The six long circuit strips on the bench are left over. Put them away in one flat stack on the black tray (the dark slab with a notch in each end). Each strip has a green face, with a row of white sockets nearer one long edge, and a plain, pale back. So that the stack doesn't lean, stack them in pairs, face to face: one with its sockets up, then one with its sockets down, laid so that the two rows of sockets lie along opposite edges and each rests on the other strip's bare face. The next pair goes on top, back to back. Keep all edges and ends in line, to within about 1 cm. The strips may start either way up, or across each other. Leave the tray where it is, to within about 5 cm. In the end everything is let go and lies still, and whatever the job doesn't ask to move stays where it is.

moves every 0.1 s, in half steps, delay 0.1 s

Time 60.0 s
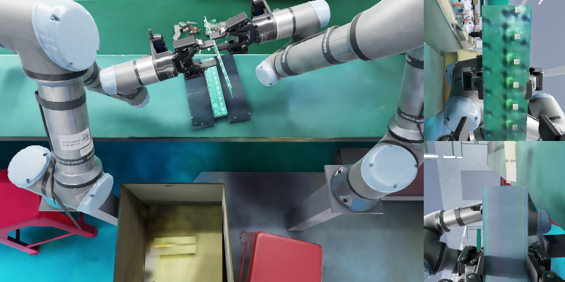C565 R494651398404511476511599502047 L498651389597490524490401498077

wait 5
L492500499
L481500497
L454504490498502502500
L426506484
R500502502 L401512481497500509500
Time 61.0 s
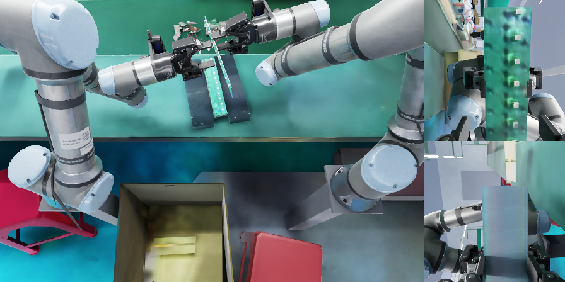C565 R494651398404511476510599503047 L496652389597490524490401498077

R502504502501500496490 L384518477496500515500
R505514507502500487490 L390526485494500525500
R508524513504500479490 L401530489492500534500
R514540522508500466490 L418532496490500538500
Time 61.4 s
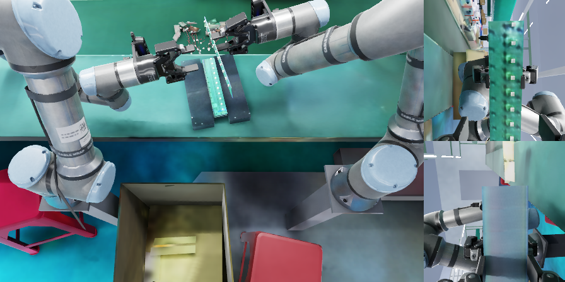C565 R494652398404513476513599503047 L483654387597497524497400499077

R519552527511500456490 L433530501490500538500
R516544524508500462490 L451526498491500532500
R521554527510500454490 L455528500491502532500
R526564530511500447490 L457530499492502536500
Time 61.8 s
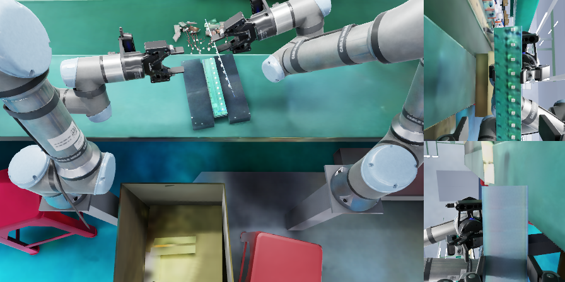C565 R495657401407528477528596506047 L474657388596512524512401503077

R531578537515500434490 L452534504491500540500
R526564530513500445490 L458532501490500536500
R528572534514500439490 L450538503489500544500
R533582541516500428490 L428550504485502564500
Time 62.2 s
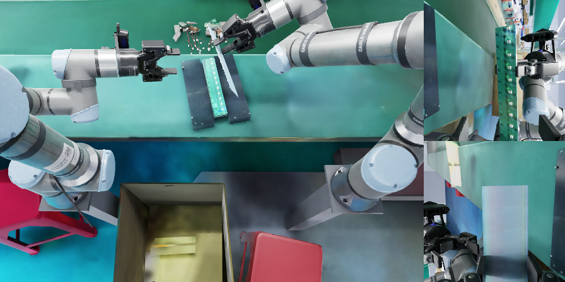C565 R498666406416550479549587510047 L470660389594526523525403507077

R539596550520500415490 L410562507479502581500
R544606557522500405490 L380578513473502604500
R549612561523500399490 L354592513469502625500
R551614562525502396490 L334600513464502642500
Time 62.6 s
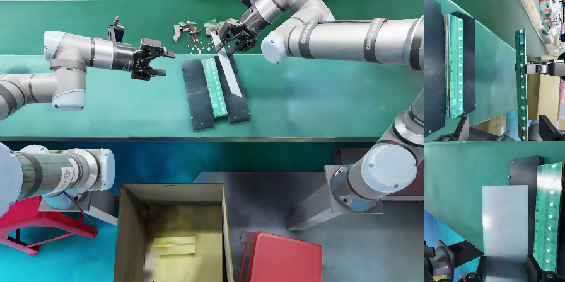C565 R501677412437576484575565515047 L461668391582553521552415514077

R552614564524502394490 L324600512463502649500
R547606559524502403490 L332588515465502638500
R542594554522502413490 L347578518469502627500
R531570541517500432490 L381556517478502597500
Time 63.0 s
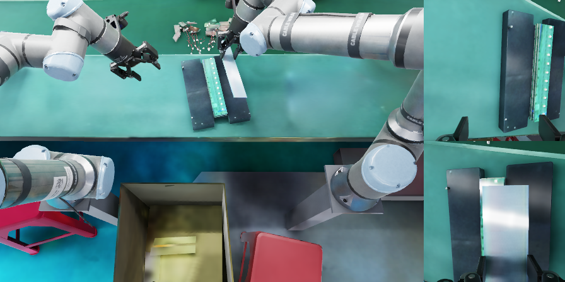C565 R507691419475596493595526518047 L441681393537592508589462523077

R524550530512500451490 L413538515484502572500
R516530520509500470490 L447522511491500544500
R508516513505500483490 L471512507494500525500
R505508507503500491490 L484506503498500513500
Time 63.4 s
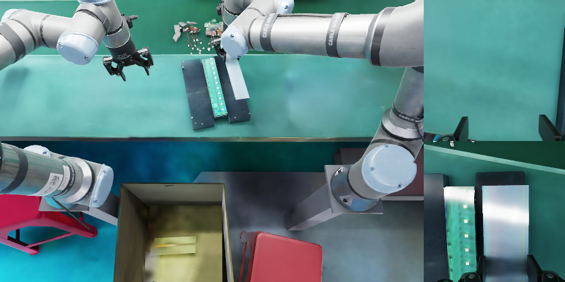C565 R510698423498600499598503519047 L429687394504600501597496524077

R503504504 L492502501499500506500
hold
hold
hold
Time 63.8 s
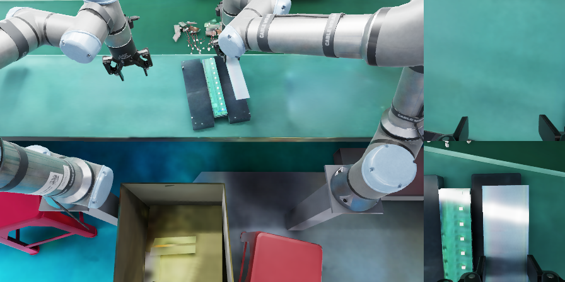C565 R511699424500600499598500519047 L428687395500600500597500524077

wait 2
R491502497
R485506496
R458518491502500500490
R435530487
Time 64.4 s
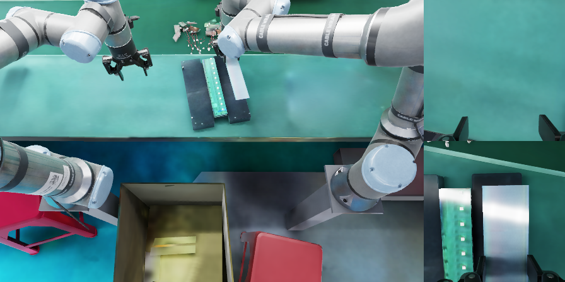C565 R510700424501600499598500519047 L428687395500600500597500524077

R412546483506502499490
R397556479506502499490
R407562481
R420566485
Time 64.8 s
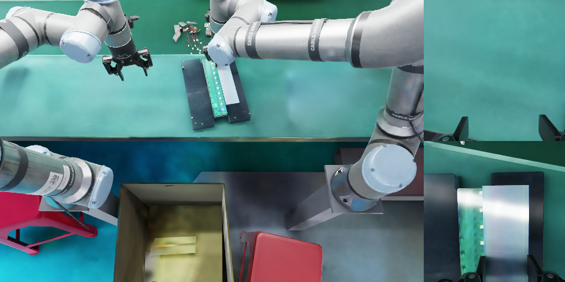C565 R501704422501600501598499519047 L428687395500600500597500524077

R445558489
R466550494
R481536497
R492526499
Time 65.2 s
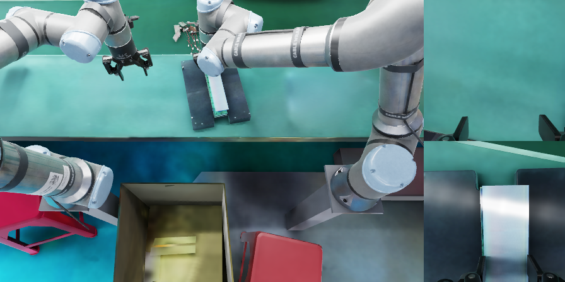C565 R493711420501600502598498518047 L428687395500600500597500524077

R496516499
R500510498
R500506498
R502504500
